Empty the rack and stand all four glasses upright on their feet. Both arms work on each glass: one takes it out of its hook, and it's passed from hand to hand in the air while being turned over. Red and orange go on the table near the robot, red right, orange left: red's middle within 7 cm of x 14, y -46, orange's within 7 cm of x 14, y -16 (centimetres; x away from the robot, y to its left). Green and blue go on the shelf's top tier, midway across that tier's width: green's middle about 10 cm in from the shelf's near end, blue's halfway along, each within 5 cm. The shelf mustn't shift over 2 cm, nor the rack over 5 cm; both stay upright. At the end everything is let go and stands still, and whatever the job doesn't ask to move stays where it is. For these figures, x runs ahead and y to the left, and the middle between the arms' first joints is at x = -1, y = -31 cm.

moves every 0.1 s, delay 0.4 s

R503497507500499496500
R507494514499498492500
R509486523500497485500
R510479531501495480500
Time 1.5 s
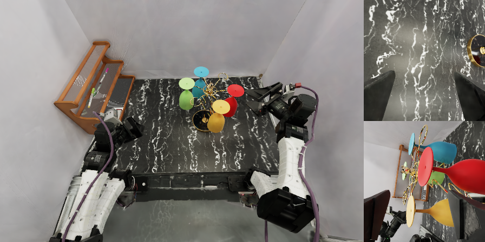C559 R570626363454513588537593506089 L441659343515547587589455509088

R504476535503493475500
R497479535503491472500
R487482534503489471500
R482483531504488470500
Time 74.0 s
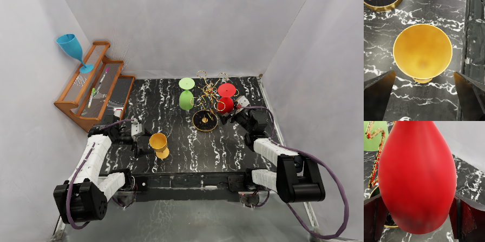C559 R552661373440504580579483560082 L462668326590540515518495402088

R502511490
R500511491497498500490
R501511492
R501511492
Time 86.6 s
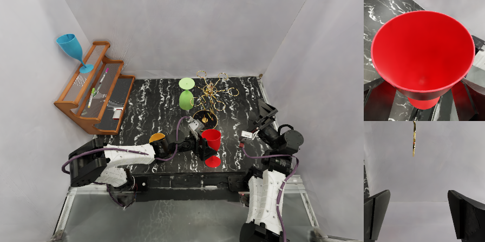C559 R575630351450495586498400493089 L533662320594519529534452419075

R545512507497522501500 L512499513520491503490
R547511506497522501500 L511503511520492504490
R544508504498521500500 L508504512518492503490
R545507503498521499500 L509504512518492503490
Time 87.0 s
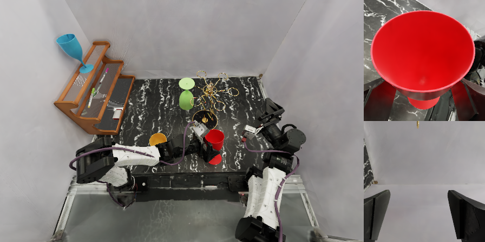C559 R586632354466496594500400496089 L537665321591518537541469414075

R535505502499517499500 L508501509514493502490
R531503501499515499500 L506500508512494500490
R529500500500514498500 L505498508510495499490
R529500499500514498500 L505501507509495499490
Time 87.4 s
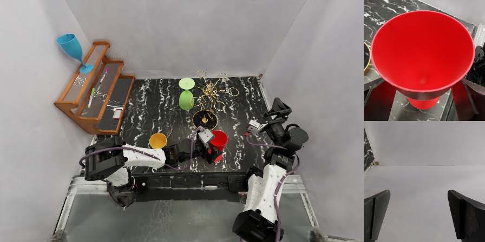C559 R597635356484499599501400499089 L540670322588518544546487412075

R527499499500513498500 L504504506507496500490
R524498499500511498500 L503504505506496500490
R523497499500511498500 L502503504506497500490
R522496498500510498500 L502503504506497500490
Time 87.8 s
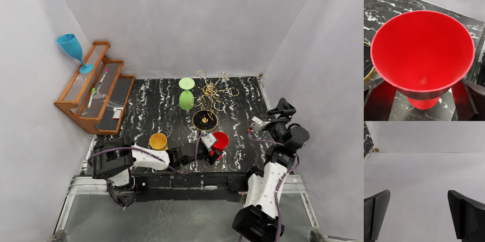C559 R602636356491500600502400500089 L541672323587515547549493413075

R522496498501510498500 L502504503506497500490
R520495498501509498500 L501504503505497500490
R516496498501508498500 L500503503504497500490
R513496498501507498500 L499501502503497500490
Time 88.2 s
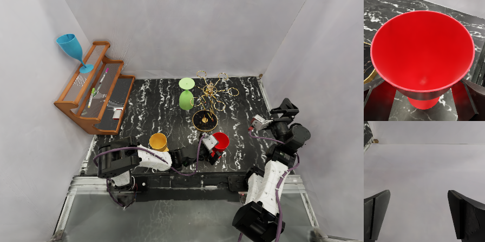C559 R606636357497501600502400501089 L542673324586514549550496413075

R511495498501506497500 L499500502502498500490
R510495498501505497500 L498502502502498501490
R510496498501505498500 L498502502
R508496498501504498500 L499502502
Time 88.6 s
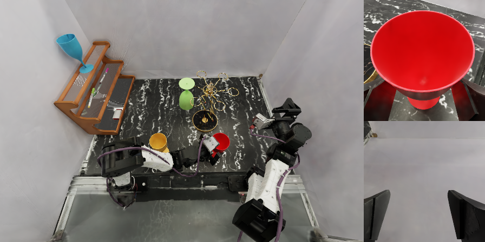C559 R608636357501501600502400501089 L543674324586512550551498414075

R506498499500503499500 L499503501
R504499499 L499503500
hold
hold
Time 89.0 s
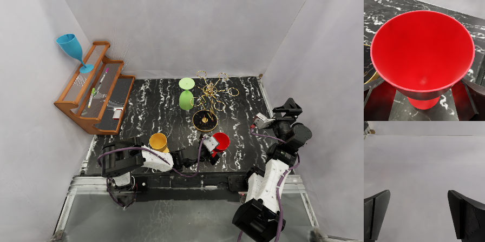C559 R610635356504500600500400500089 L543674325585512551552499414075

R499502500
R499502500
R499502500
R499502500
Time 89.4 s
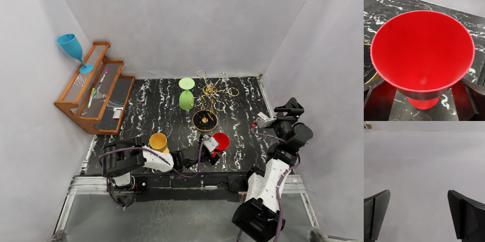C559 R611635356506500600499400500089 L543674325585512552552500415075

R499502500
R499502500
R499502500
R499502500
R499502500 L498504499499500501490
L497508498498500502490
L496514497497500503490
L495519496496500504490
L496521497496500503490
L497522498496500503490
L498519499497500501490
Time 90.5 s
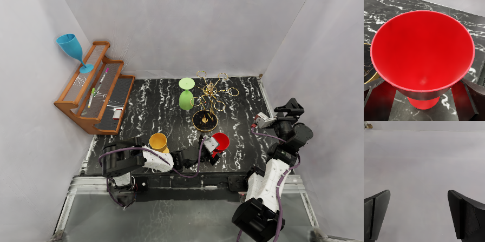C559 R611635356506500600500400500089 L542675324585513552552500415075

L499514499
L500507499498500498490
L500505499
L500505499497500500515
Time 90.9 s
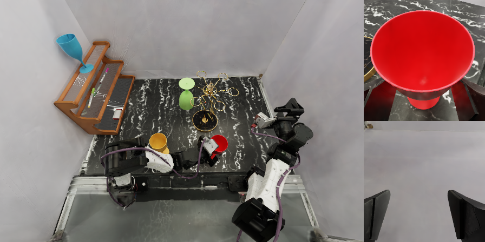C559 R611635356506500600500400500089 L541681324584517551552501415075

L499505499497500500515
L499505499497500500513
L499505499
L499505499
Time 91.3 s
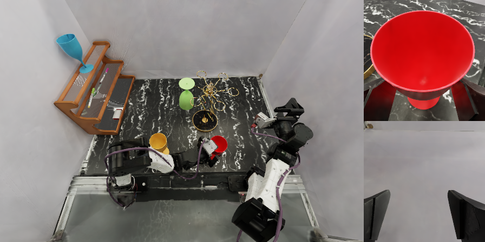C559 R611635356506500600500400500089 L541682324584515551552501414075

L499505499
L499505500
L499504500
L500503500
